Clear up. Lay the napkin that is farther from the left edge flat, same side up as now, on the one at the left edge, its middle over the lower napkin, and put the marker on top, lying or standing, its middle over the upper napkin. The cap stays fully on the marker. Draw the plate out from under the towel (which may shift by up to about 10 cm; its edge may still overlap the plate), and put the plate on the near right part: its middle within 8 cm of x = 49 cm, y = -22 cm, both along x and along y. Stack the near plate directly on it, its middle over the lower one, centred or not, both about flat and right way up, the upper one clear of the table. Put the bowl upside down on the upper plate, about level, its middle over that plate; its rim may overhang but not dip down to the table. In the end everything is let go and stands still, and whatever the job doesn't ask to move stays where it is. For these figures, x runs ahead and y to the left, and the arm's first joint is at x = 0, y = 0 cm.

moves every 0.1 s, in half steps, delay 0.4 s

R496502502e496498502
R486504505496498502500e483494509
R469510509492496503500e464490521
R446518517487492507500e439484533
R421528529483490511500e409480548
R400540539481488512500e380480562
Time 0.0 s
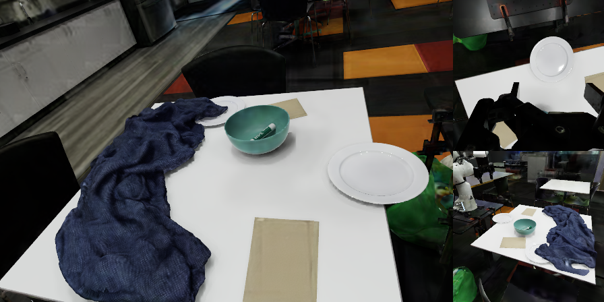C536 R565535395507598480454486412088e660442350

R383556552479488512500e353484569
R372572567481486512500e331494576
R366590583485486513500e311506576
R365608597491486511500e299524573
R368626611497484512500e289542568
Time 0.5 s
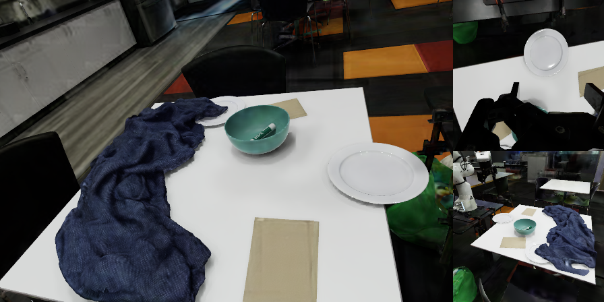C536 R555540399502596472460475412088e649441356

R373640621501484510500e288564562
R382652632509482511500e289582552
R391660639517480508500e292602538
R403664642524476506500e303618527
R414660639528472504500e318630518
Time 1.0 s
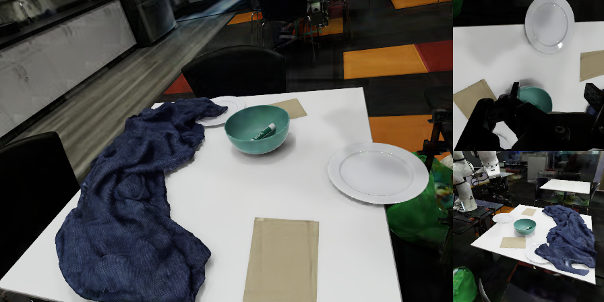C536 R534559414496594466470466411088e620444367

R426654636532470503500e335638508
R434642631534468501500e353642501
R443630622534466499500e374640495
R448614608532466497500e394634491
R454596594530468497500e415624489
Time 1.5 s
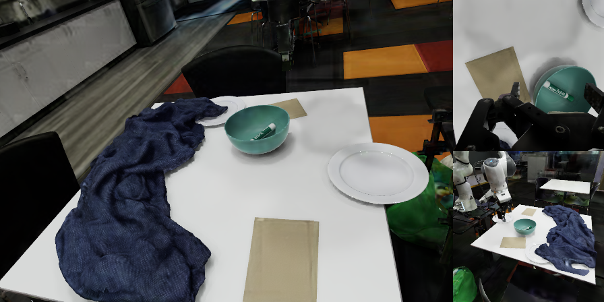C536 R520588436495597476483476405088e589460373

R459578579526472498500e433608486
R466558563522476500500e449588488
R474538548516482499500e467562489
R479518532512490501500e480538494
R482504521508494503500
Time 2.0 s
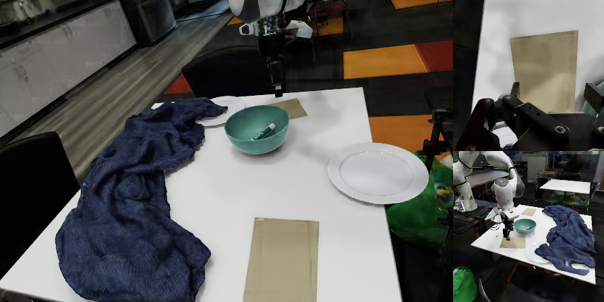C536 R514609453500600493501493400088e571480372

R485496515506496505500
R487494511
R489496509
R489496507
R492498505
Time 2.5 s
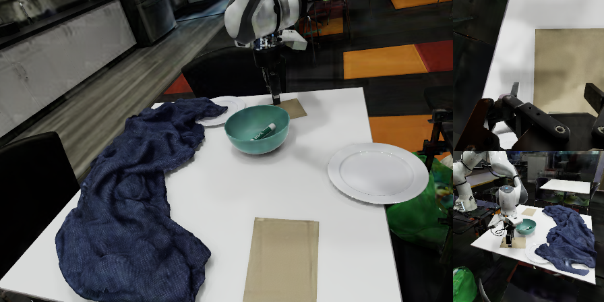C536 R512614458501600499508499400088e566489371

R496500504
hold
hold
hold
hold
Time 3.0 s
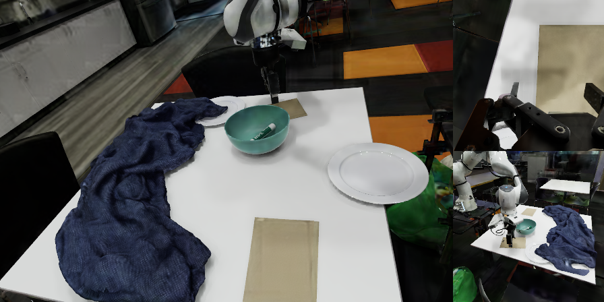C536 R511613459499600500509500400088e566489371

hold
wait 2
R498504502498502498464
R495508506498502498464
R495510506498502498466
R495514508498502498477
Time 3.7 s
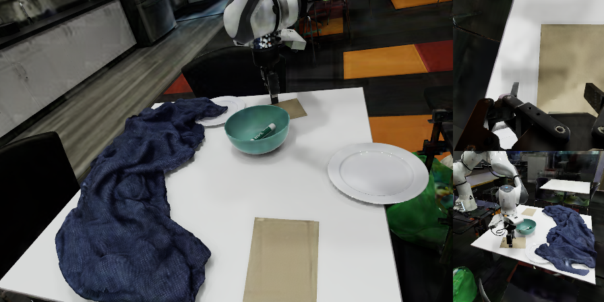C536 R511614459499600501509501400088e565490371

R495518508496504498487
R497516508496504500500
R497516508496506500500
R496518504496506500500
R496516502496506500500
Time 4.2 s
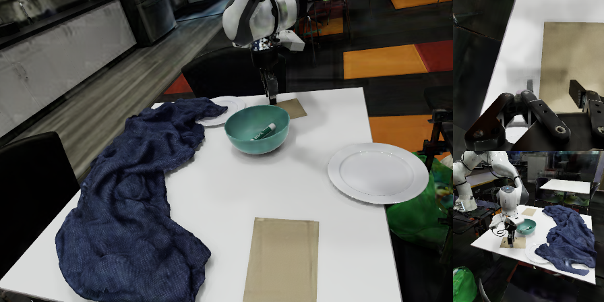C536 R510615460500600502510502400052e565491371

R494518499494504499500
R496520498494504499500
R496518498494506499500
R496520496494506501500
R496522496494506501500
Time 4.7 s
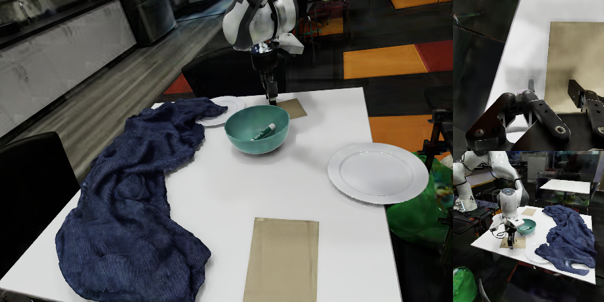C536 R510617462501600502509502400052e564494372

R497518494494504501500
R500500500500500500500
hold
hold
hold
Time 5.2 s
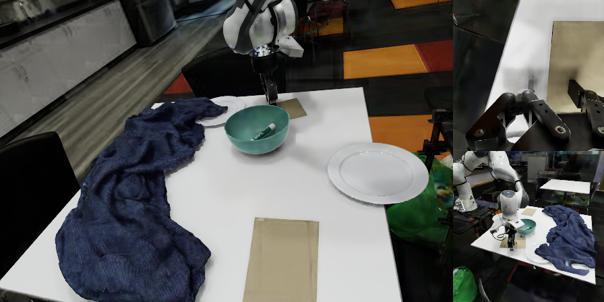C536 R510619462501600502509502400052e564495373

R500500500500500500460
R500500500500500500460
R502502498500500500460
R506506499500500498461
R508506499500500498471
R508508495498500498482
R508508495498500498491
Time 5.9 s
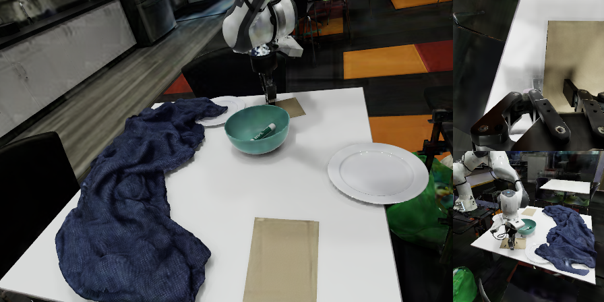C536 R509619462500600502509502400029e564495373

R508508495498500498491
R508506495498500498491
R508506495
R508506495
R508506495
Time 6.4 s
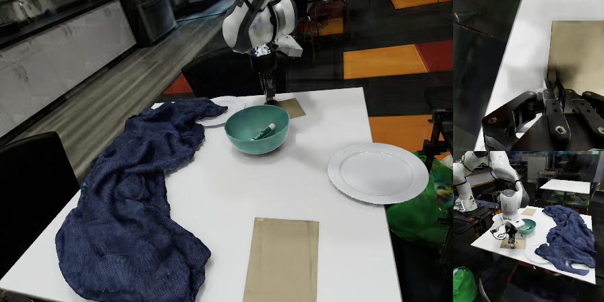C536 R509619463500600503510503401009e564494373

R508506495
R508506495
R508506495
R508506495
R508506495
R508506495
R508506495
R508506495
R508506495
R509468487496500500491
R510430479494500499491
R517398463494500499491
R521368448492498501491
R528354430492498501491
R537354417492496501491
R550350416492492501491
R559348421492486501491
R552386438492490501491
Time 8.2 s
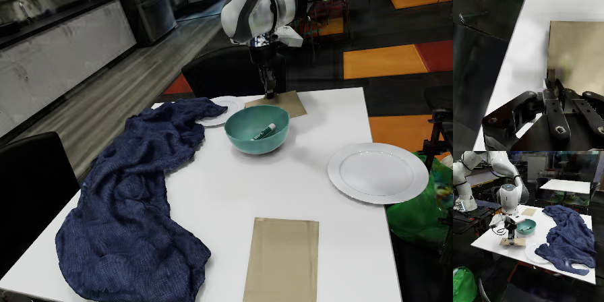C536 R510607461501600503512503401009e567487369

R554382436490484503491
R558376437490480503491
R551390420492474503491
R539408399490472503491
R531430380490470505491
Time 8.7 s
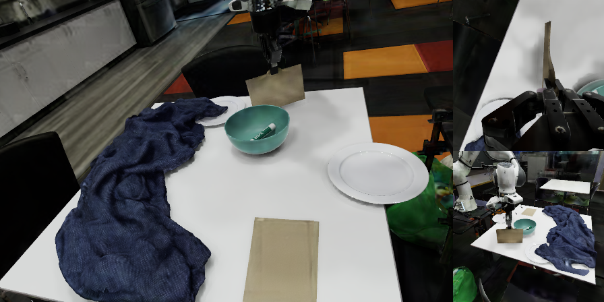C536 R515585452501600504519503402009e576469360

R524456404490478503491
R518472407492480505491
R514480411494480505491
R510484405495476506491
R507484420495482506491
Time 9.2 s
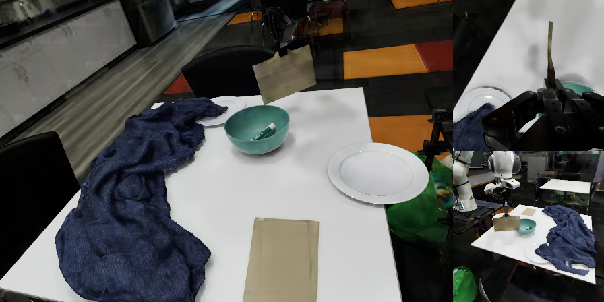C536 R521571438502600503536502407009e589456354

R505484414493482507491
R508482412493482507491
R508482404493480507491
R507482420493486507491
R505486414491486507491
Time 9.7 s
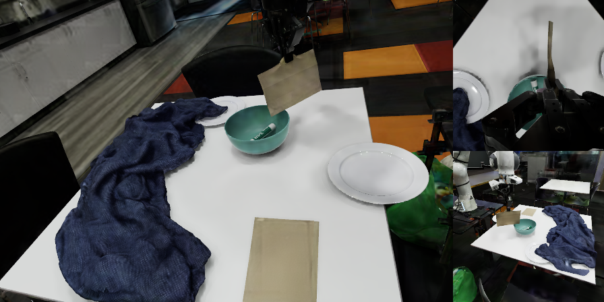C536 R521571424503600503549501413009e598450351

R506486412491486507491
R507488402492482505491
R505488418491488507491
R504490414489488507491
R506492412489486507491
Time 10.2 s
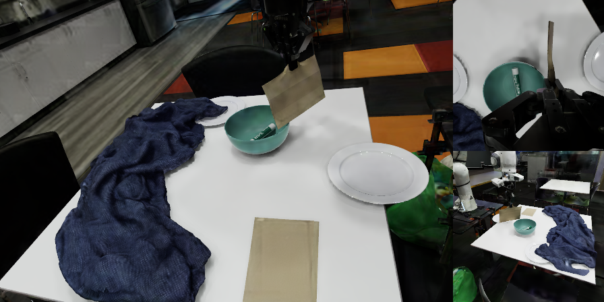C536 R521570409503600504560501420009e607446351

R507494402490482505491
R505494420490488505491
R503498416488488505491
R504500414490486505491
R504502404492482503491
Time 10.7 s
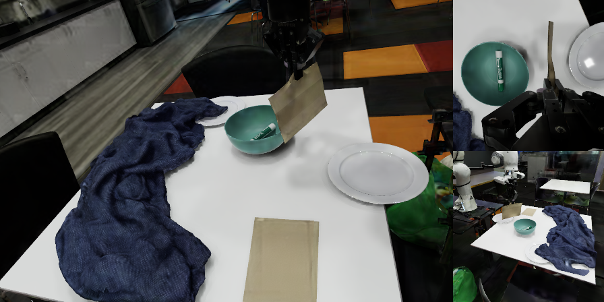C536 R522570395502600505571502429009e615443357

R505500422492488503491
R507502420494488503491
R507506420494486503491
R510508411494484501491
R508506428494488501491
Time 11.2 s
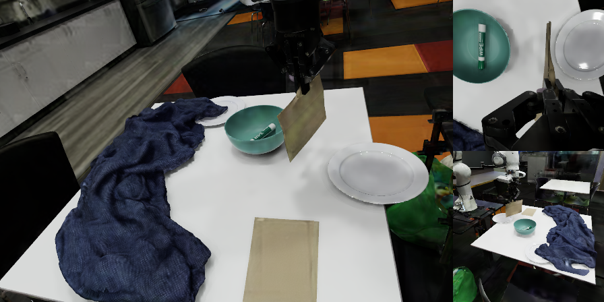C536 R522571379501600503579501439009e620442361

R508506426494488501491
R509508424494486501491
R510512413494482501491
R508508430494486499491
R508510426494486499491
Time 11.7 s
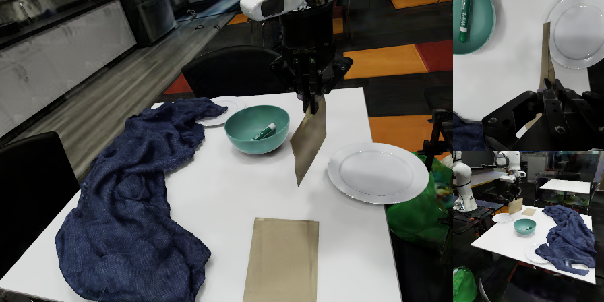C536 R522573364500600502586501449009e620441360

R506512426496486500491
R505516414496482500491
R504516432496486500491
R500520432496486500491
R498524432496486498491
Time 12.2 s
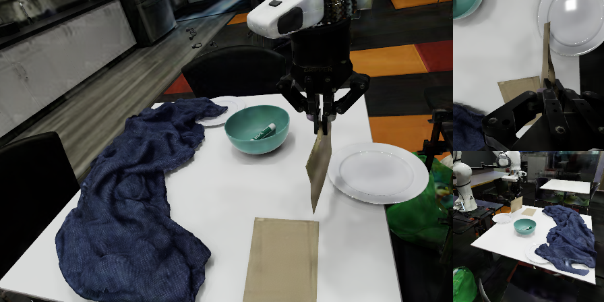C536 R523575350500600502592501460009e620441358

R496526425496484498491
R495522439498488498491
R486524451500492500491
R479522460
R475522466500498500491
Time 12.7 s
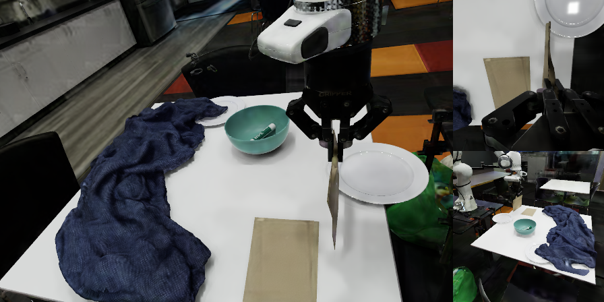C536 R525578334500600499596500472009e618442352

R474520472
R476516476
R477514482
R479510484
R481508486498502500491
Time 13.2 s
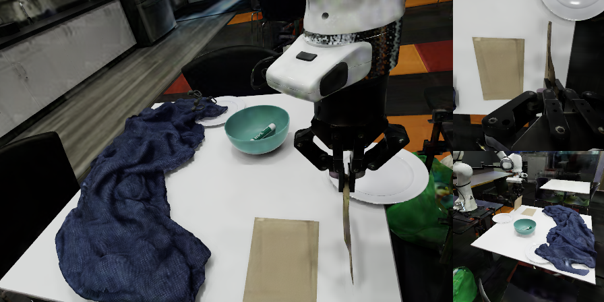C536 R524583325500600500597500478009e615443343

R481506486
R481506486
R483504490
R484502497
R486500501
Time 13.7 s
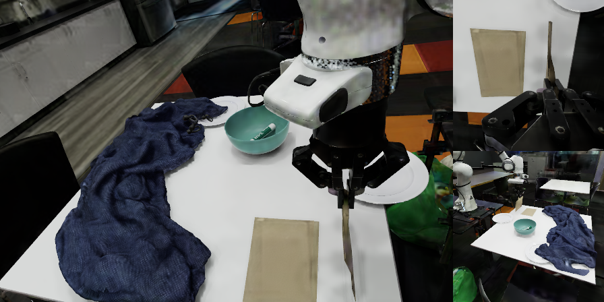C536 R523585322500600501598500479009e613445336

R486496503
R488496503
R492496503
hold
hold
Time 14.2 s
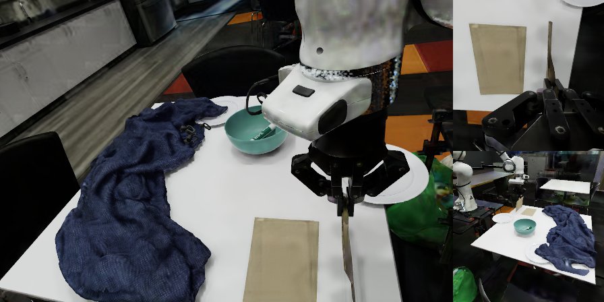C536 R522586320500600500598500478009e612446334

hold
R504500500
R504500498
R504500498
R504500498
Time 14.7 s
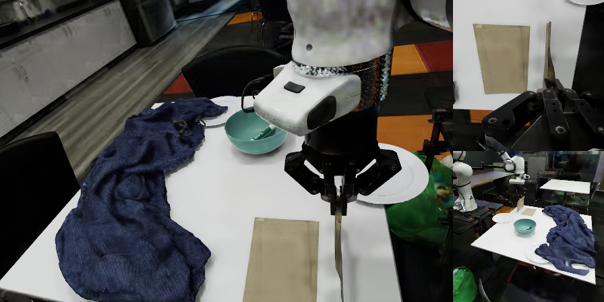C536 R520586321499600500597500477009e611447334

R504500498
R504500498
hold
hold
hold
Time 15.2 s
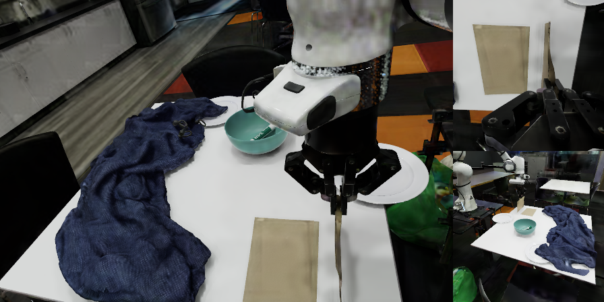C536 R521586321500600500597500477009e611447334

hold
hold
hold
hold
hold
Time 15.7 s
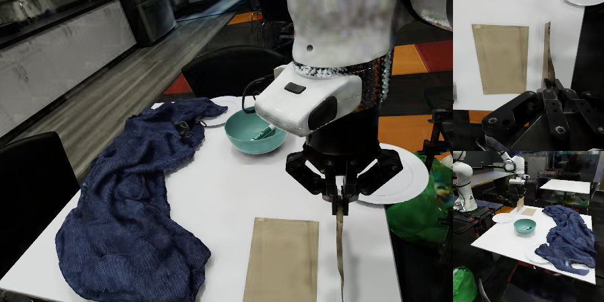C536 R521586320500600500597500477009e611446334

hold
hold
hold
hold
hold
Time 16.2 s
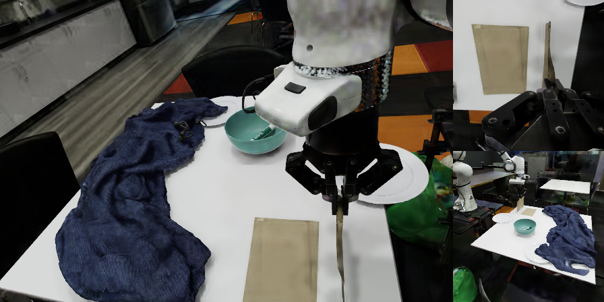C536 R521586320500600500597500477009e611446334

hold
hold
hold
hold
hold
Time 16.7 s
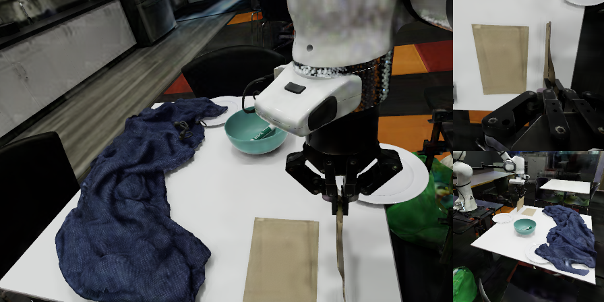C536 R521586320500600500597500477009e611447333

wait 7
R484512501
R466524503500504500491
R443532507500506500491
R421538513
R404538522
R393536525
R414530521
R414538521
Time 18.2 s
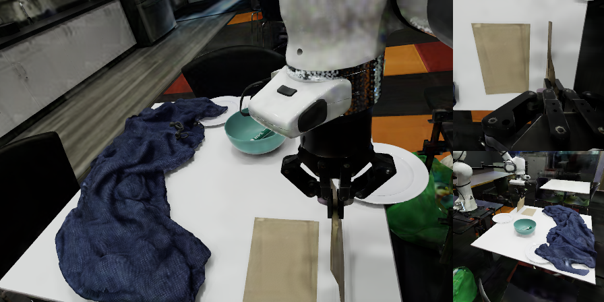C536 R517588320500600497596500474009e608449330

R414548519
R431544514
R430560516
R429572514
R441564511
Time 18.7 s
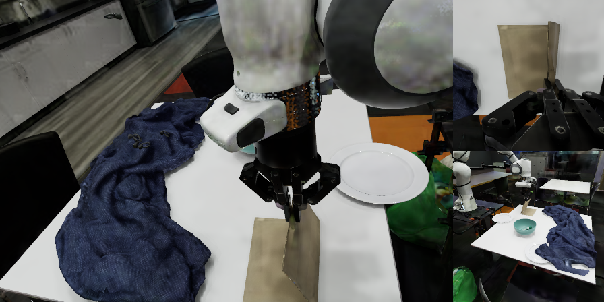C536 R503591324499600499596500473009e598456324

R447574511
R453576510
R457576506
R465560505
R472554504
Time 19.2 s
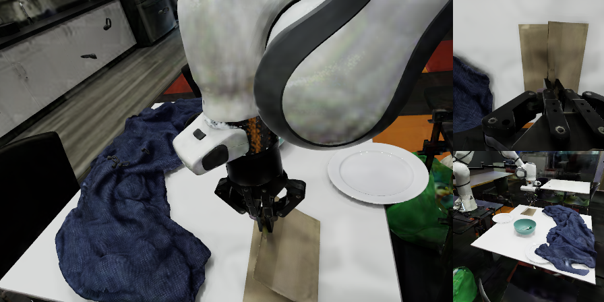C536 R493600327499600500596500473009e589465320

R476550502
R478546502
R480544504
R480542504
R480540504
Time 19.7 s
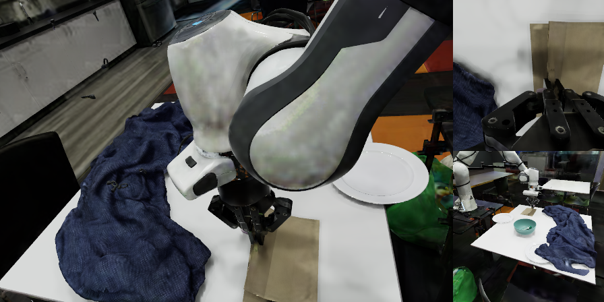C536 R489608328501600500596499474009e583472319

R480540504
R482540504
R482536504
R484530505
R484526503
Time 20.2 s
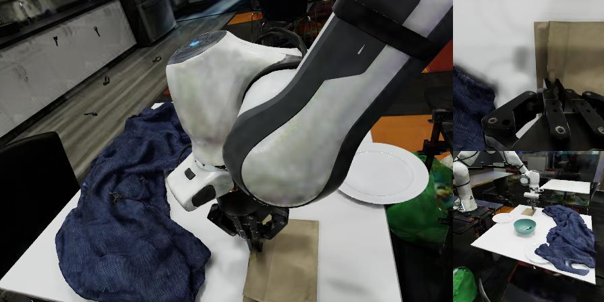C536 R488613328501600500596499474009e580476318

R486522503
R488520503
R488520503
R488520503
R490518505
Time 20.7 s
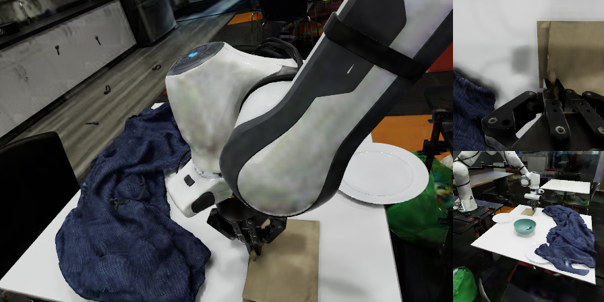C536 R487615328502600500596498474009e579478318

R492514503
R496506502
hold
R500496498
R502496498
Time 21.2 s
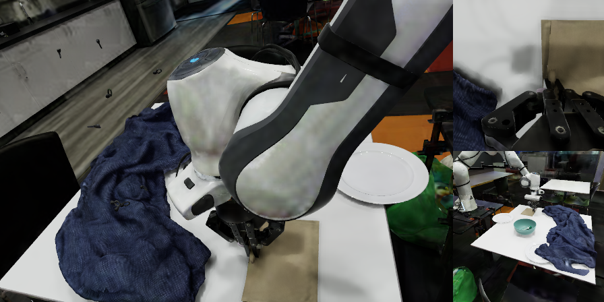C536 R486617329501600499597499474009e578479319

R502496498
R504498500
R504498500
R504498500
R504498500
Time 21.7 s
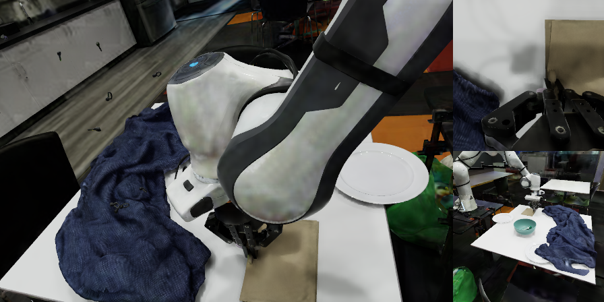C536 R486617328500600499597499475009e577479319

R504498500
R504498500
R504498500
R504498500
R504498500
R504498500
R504498500
R504498500
R502496498
R502496498
R502496498
R502496500
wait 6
R498500500502500500535
R498500500502500500535
R500502500502500500535
R500502500500500500525
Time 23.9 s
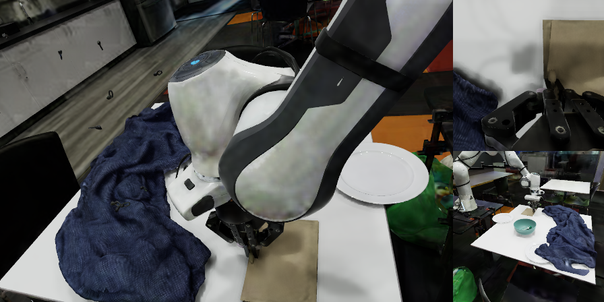C536 R486617329500600499597499474009e578479319

R500502502500502500515
R498502502500502500505
hold
hold
hold
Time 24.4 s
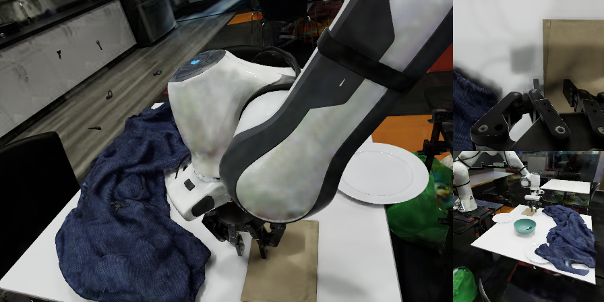C536 R486617328500600499597500475044e578479319

hold
hold
hold
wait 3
R500456504500504500500
R499410510500508500500
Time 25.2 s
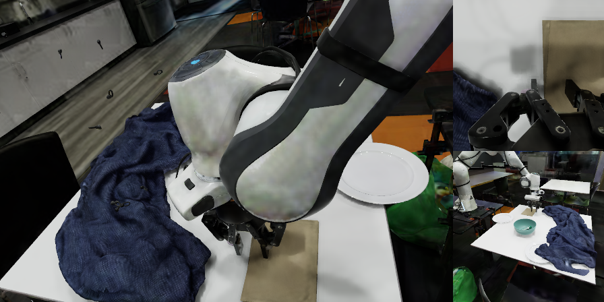C536 R486617329500600500597500474044e578478319

R502370524500512500500
R515344535500514498500
R532370573498520496500
R547406606499526494500
R554450635499528492500
R553480647501526492500
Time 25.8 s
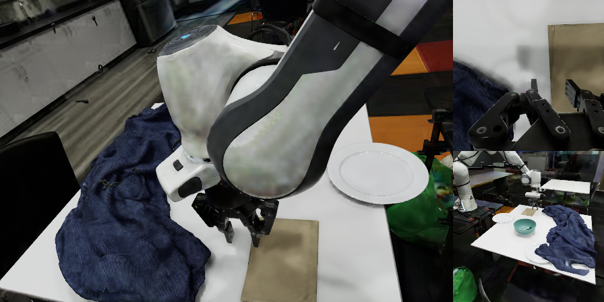C536 R482605332497600500595503468044e581474320

R549494649501526492500
R544498644499524494500
R538496642498524496500
R534492639496522496500
R530492637496522498500
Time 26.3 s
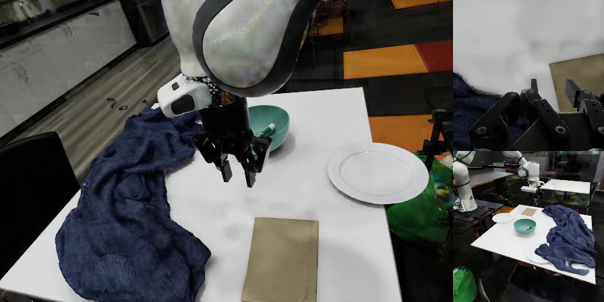C536 R487594356498600501587502451044e584465328

R528494637494522497500
R526498637494522497500
R522502636494524497500
R517526632496516498500
R509550625496510498500
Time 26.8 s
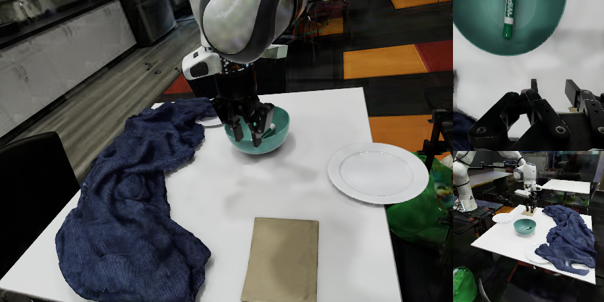C536 R492594386499600502577502436044e581465337

R503550583
R494540542
R487524507498494496500
R481510488498494498500
R483504484496494500500
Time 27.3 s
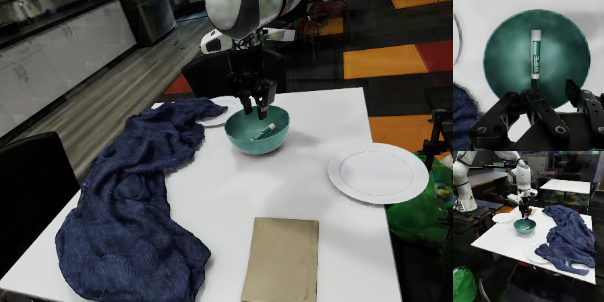C536 R498597412498600501567501426044e577468346

R489502489
R495502494
hold
hold
R502502504
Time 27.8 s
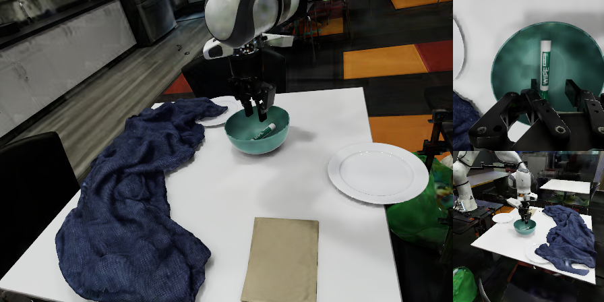C536 R496599413499600500567501426044e574471348

R502500504
R502500504
hold
hold
hold
